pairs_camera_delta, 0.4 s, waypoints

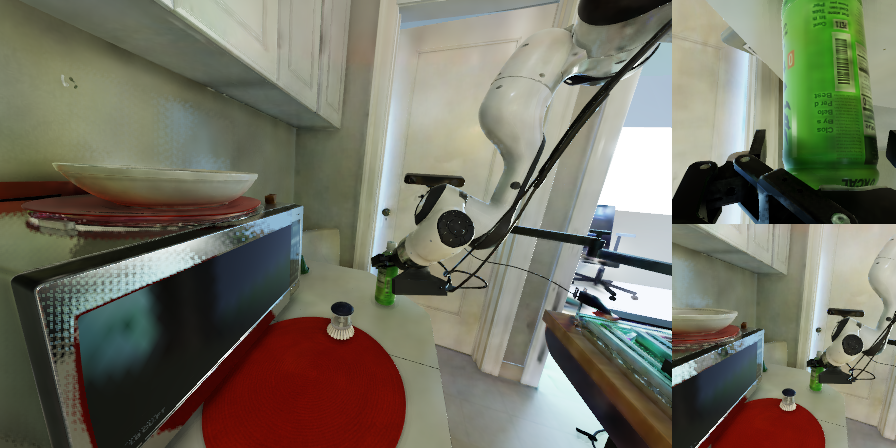R 173 136 721, -13 38 92, -99 -5 -12, 88. Camera 400, 7 -97 -21

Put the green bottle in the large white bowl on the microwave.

position x=-3 y=+4 z=+11 rotation rx=-0.2 ry=-0.3 rz=+0.0 grip=-4
